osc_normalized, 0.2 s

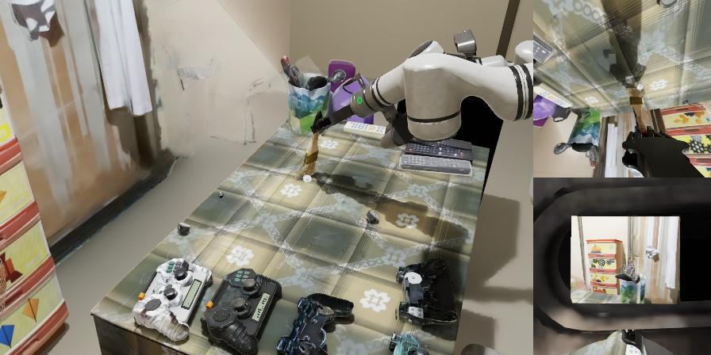R 433 -318 145, 92 27 -27, 28 -96 0, 66. L 506 11 150, 71 -31 -63, 37 93 -4, 19. Camera 146 961 634, 39 -76 -52, -89 -46 0

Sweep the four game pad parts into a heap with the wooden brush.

[0.000, 0.000, 0.000, 0.000, 0.000, 0.000, -1.00, -0.147, 0.079, 0.007, 0.024, 0.048, -0.010, 1.00]
